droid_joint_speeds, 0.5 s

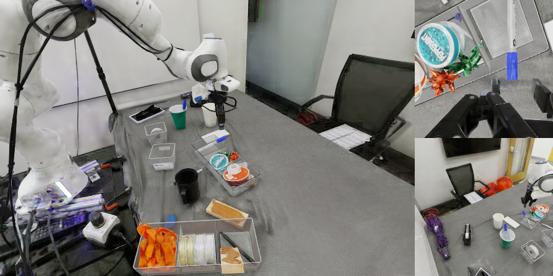R joints -36 32 35 -110 -29 135 36, 631 -44 151, 3 -4 -100, 39 92 -3, 41. Camera 260 -731 621, 33 75 -57, 89 -44 -7

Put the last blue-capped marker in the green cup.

[-0.01, 0.00, 0.01, -0.01, -0.02, 0.00, 0.00, 0.52]
